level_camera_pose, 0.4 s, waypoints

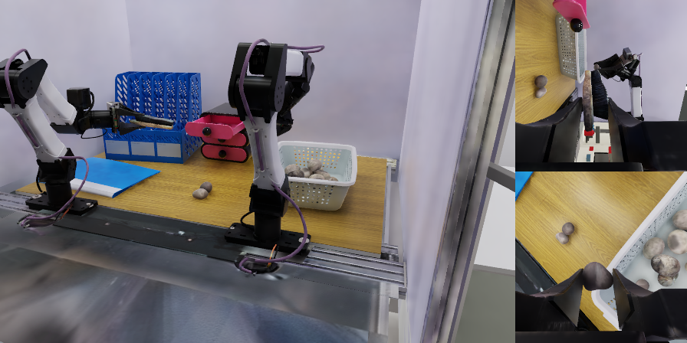R 20 296 1059, -48 67 57, 87 28 40, 38. L -367 286 1179, 95 3 30, 2 -100 2, 33. Camera 493, 0 36 93, 100 0 0
R505574515452567557587528540038 L408572545595503530502400502033

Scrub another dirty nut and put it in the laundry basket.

R537581507491588546600507506000 L408572545596502529502400502000
